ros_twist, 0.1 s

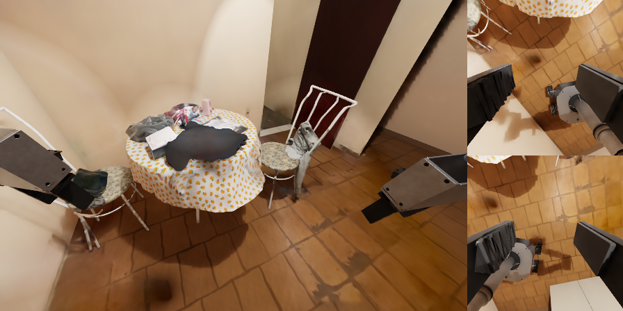R 563 -328 205, 21 4 -98, 17 -99 -1, 72. L 568 332 245, 20 -4 -98, -18 -98 1, 72. Base. Head 0 37. Camera 366 0 503, 80 0 -60, 0 -100 0

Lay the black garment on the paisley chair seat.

right_twist: {linear: {x: 0.000, y: 0.000, z: 0.000}, angular: {x: 0.00, y: 0.00, z: 0.00}}
right_gripper: {position: 0.072}
left_twist: {linear: {x: 0.000, y: 0.000, z: 0.000}, angular: {x: 0.00, y: 0.00, z: 0.00}}
left_gripper: {position: 0.072}
cmd_vel: {linear: {x: 0.048, y: 0.008}, angular: {z: 0.00}}
head: {pan: 0.00, tilt: 0.00}
